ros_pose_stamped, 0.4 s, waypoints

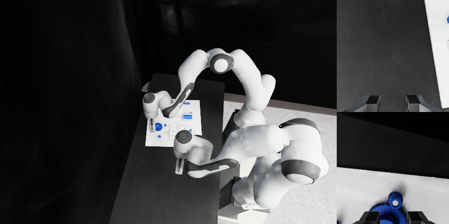R 629 -88 59, -1 1 -100, 26 -97 -1, 28. L 401 178 200, 0 0 -100, 0 -100 0, 27. Camera 400 562 1298, 10 -52 -85, -98 -18 0
right_pose: {position: {x: 0.6292, y: -0.0883, z: 0.0591}, orientation: {x: -0.991, y: -0.132, z: 0.004, w: 0.005}}
right_gripper: {position: 0.0283}
left_pose: {position: {x: 0.4007, y: 0.1775, z: 0.2001}, orientation: {x: 1.000, y: 0.000, z: -0.001, w: 0.001}}
left_gripper: {position: 0.0269}

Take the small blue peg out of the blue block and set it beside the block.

right_pose: {position: {x: 0.6337, y: -0.0899, z: 0.0298}, orientation: {x: -0.992, y: -0.123, z: -0.002, w: -0.003}}
right_gripper: {position: 0.0294}
left_pose: {position: {x: 0.4008, y: 0.1775, z: 0.1999}, orientation: {x: 1.000, y: 0.000, z: -0.002, w: 0.001}}
left_gripper: {position: 0.0268}
